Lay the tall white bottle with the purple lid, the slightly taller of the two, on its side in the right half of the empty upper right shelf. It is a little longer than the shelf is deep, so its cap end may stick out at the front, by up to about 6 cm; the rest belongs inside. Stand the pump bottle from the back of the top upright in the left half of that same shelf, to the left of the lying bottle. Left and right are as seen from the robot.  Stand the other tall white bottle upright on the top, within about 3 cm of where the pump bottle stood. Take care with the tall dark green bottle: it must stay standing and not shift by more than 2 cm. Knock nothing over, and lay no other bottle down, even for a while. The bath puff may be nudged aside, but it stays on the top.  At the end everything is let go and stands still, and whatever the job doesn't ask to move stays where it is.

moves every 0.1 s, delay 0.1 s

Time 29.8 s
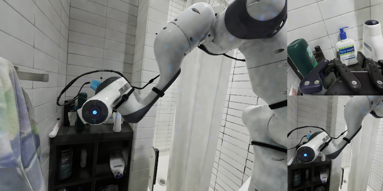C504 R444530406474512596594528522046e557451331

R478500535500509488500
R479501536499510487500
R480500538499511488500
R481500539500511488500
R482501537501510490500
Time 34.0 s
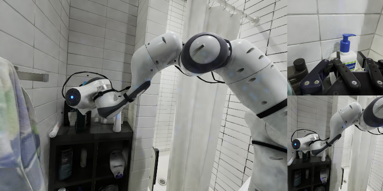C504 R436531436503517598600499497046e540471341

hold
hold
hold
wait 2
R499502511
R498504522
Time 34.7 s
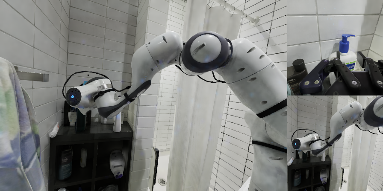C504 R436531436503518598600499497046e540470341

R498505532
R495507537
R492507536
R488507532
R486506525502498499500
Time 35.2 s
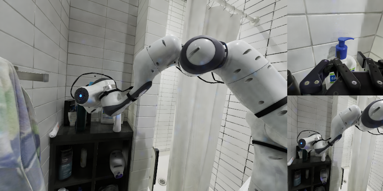C504 R440532446504519598600500496046e541471345

R486505520502498499500
R486504514502498499500
R486504510502497499500
R487503509502497498500
R487503508502498498500
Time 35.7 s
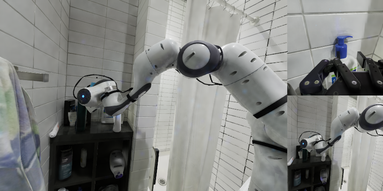C504 R439532450504519598600501496046e540473347

R488503508502498499500
R488503508502498499500
R489503508
R492501507
R495499504
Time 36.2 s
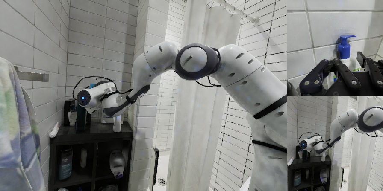C504 R437534451502518598600500498046e539475348

R497497500
R498496497
R500496496
R501498496499500500460
R502499496499500500460
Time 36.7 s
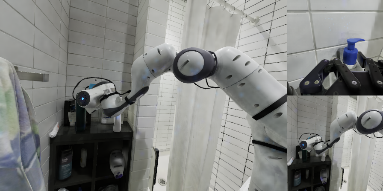C504 R436533453502517599600500498044e538477348

R502500496499500500460
R502500496499500500467
R502500497499500500470
R502500497499500500470
R503500497499500500470
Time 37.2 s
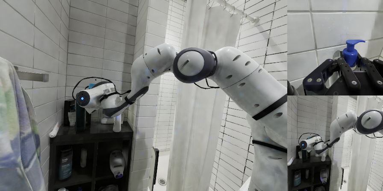C504 R435533453502517599600500498031e538477348

R503500498
R503500498
R503500499
R503500499
R502494497
R501487494
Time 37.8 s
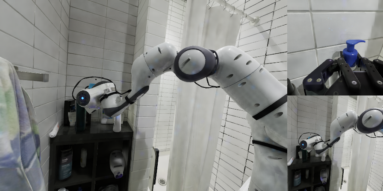C504 R436533452502517598600500498031e538476348

R501483492
R501478492
R501480495
R502483499
R503488501
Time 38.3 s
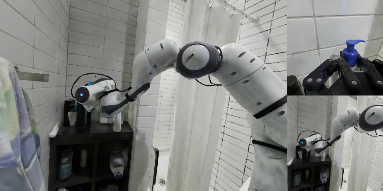C504 R435531448501519598600500499031e539473347

R503490503
R503491503
R503491503
R502492503
R502494502
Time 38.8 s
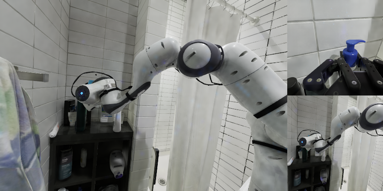C504 R436529448501519598600500499031e540473346

R500497502
hold
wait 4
R498500500
R498498491
R499495482501498501490
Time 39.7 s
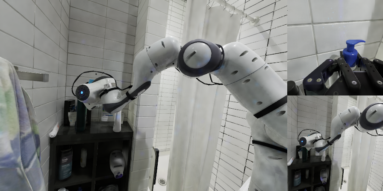C504 R436528449502518598600500498030e540472346

R500493473501496501490
R503492467500495502490
R508492464500494503490
R511492464501494504490
R513494462501492505490
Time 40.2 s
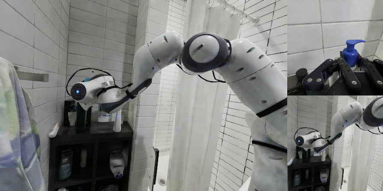C504 R434526439498518598600500502030e541469342

R514495460500492505490
R514497455500490506490
R514498450499489506490
R512499460499490505490
R512500458499489505490
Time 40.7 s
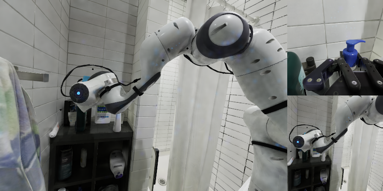C504 R436524425489516598599504511030e547460337

R511501456498489506490
R510502457498489506490
R510504453498488506490
R510505450498488506490
R510505452498488506490
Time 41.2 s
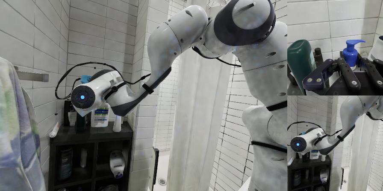C504 R438525411479515597598508520030e553454332

R511512453498489505490
R511518454498490504490
R511520460498492504490
R510528468499493503490
R510534476500495503490
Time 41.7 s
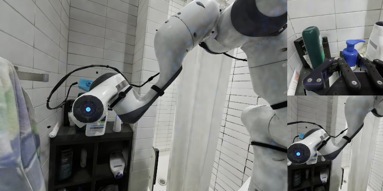C504 R440531395469516594595510530030e557451328

R509539482501496503490
R506531487502497503490
R504535491503494504490
R503538493503491505490
R505544495503489505490
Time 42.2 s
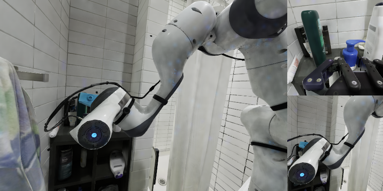C504 R443544390464515592593510535030e554453327

R505536497502491505490
R506537500502490504490
R505538501502489504490
R506543502502487504490
R506535502501490504490
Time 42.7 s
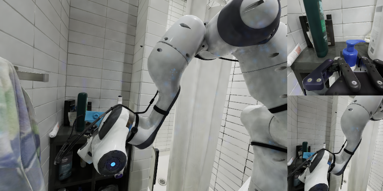C504 R444558390452510587588510547030e549457328

R507538502500490503490
R507540502500489503490
R507544503500487502490
R507535502500490502490
R508538504499490500490
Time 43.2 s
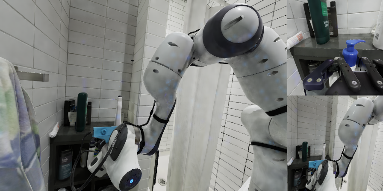C504 R446573392441508580581508558030e543463330

R508540503498489499490
R510545504498487498490
R510535504498491499490
R510537508497490497490
R507539510497489495490
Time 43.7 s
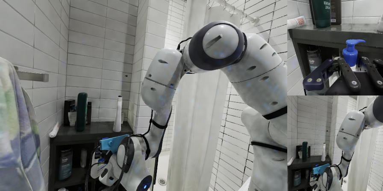C504 R448586394432509573573504568030e538470332

R506542513496487494490
R503541522496487494490
R498538529495487494490
R493528528495489496490e490520510
R491521525494492497490e491518503
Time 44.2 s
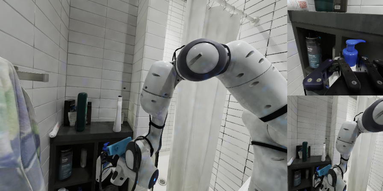C504 R449597401422513561561497579030e535476337

R491516518494494499490
R491513516494496500490
R492511519495497500490
R493509523495498500490e490517490
R494509520495498500490e488519481
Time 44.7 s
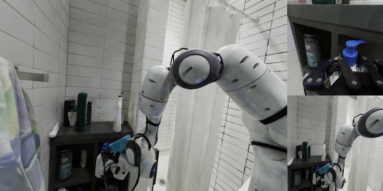C504 R445600408418515555555496584030e533481337

R494509514495497500490
R493510509495497500490
R494510510495497500490
R496511513495498499490e490524478
R496511513495498500490
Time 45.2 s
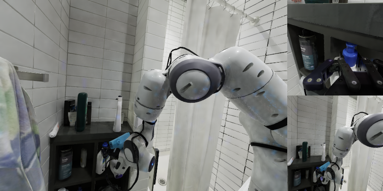C504 R443600414416515552552496585030e530487330

R496512513495498500490
R496513513495499500490e492525486
R498514511495499499490
R499516509495500499490
R500518509495500499490e494524489
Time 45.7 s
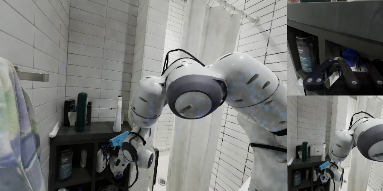C504 R440600418415515550550496587030e527493324

R501519509494500499490e494527488
R502519509495501499490
R503517506495501499490
R503515505495502499490
R504513505495502500490e498511496
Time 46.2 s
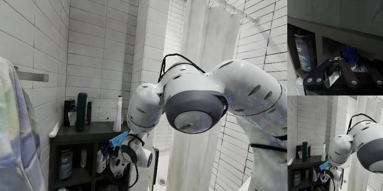C504 R439602419414515548548496588030e526499321

R505511505495503500490e498509497
R506511505495503500490
R506510505495503500490
R506509504496503500490
R505506503497502500490
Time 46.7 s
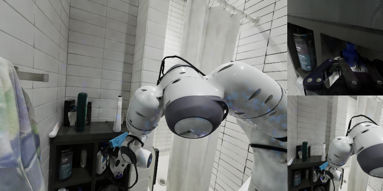C504 R439603420414516548549498587030e525501320

R504504503
R503501502
R502501501
R502501501
hold
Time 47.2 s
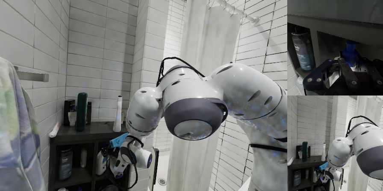C504 R440605420415517549550500587030e525502320

R502501501500500499520
R502500500500500499520
R502500500500500499520
R501501499500500499513
R501503497
